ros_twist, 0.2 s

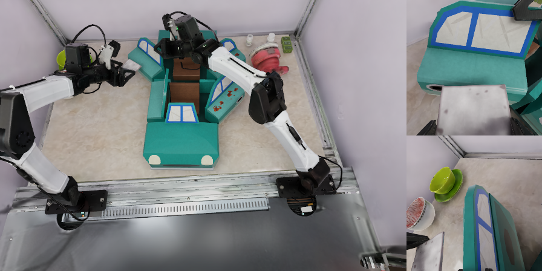R 517 98 189, 48 77 -42, 52 -63 -58, 15. L 462 228 151, 60 -61 -52, -67 -74 9, 69. Camera -150 -26 829, 42 -3 -91, -7 -100 0

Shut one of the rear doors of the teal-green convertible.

right_twist: {linear: {x: 0.000, y: 0.000, z: 0.000}, angular: {x: 0.00, y: 0.00, z: 0.00}}
right_gripper: {position: 0.009}
left_twist: {linear: {x: 0.000, y: 0.000, z: 0.000}, angular: {x: 0.00, y: 0.00, z: 0.00}}
left_gripper: {position: 0.056}
